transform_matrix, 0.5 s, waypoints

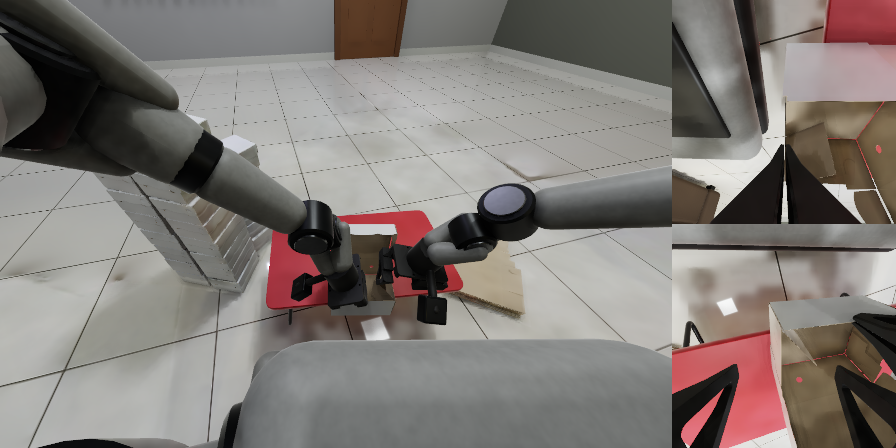R 327 -75 97, 11 28 -96, -1 96 28, 83. L 298 10 74, -2 -35 -94, 100 0 -2, 1. Base. Camera 63 60 542, 70 -1 -71, -1 -100 0
right matrix: -0.994 -0.014 0.106 0.327 0.016 0.961 0.277 -0.075 -0.106 0.277 -0.955 0.097; gripper: 0.083
left matrix: -0.005 1.000 -0.018 0.298 0.937 -0.002 -0.351 0.010 -0.351 -0.019 -0.936 0.074; gripper: 0.001
base: 0.000 0.000 0.000

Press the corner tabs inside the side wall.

right matrix: -0.998 -0.014 0.057 0.323 0.004 0.956 0.293 -0.071 -0.059 0.292 -0.955 0.087; gripper: 0.084
left matrix: -0.003 1.000 -0.018 0.299 0.936 -0.003 -0.352 0.012 -0.352 -0.018 -0.936 0.074; gripper: 0.000
